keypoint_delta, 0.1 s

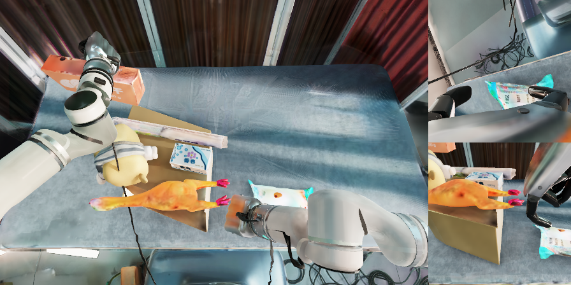R 88 624 95, 52 82 -24, -75 58 33, 71, tips 1 83 130, -8 142 145, -16 79 91, -33 80 78, -49 79 65. L -326 499 468, -62 78 9, 11 -3 99, 48, tips -11 92 125, 2 131 151, 11 78 90, 26 80 78, 42 87 67. Camera 856, -2 88 47, 100 2 0

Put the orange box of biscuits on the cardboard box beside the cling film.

R498517490504498512509496500t500499501i500501500m500500500r500500500 L528505503494503446506499541t500500500i500500500
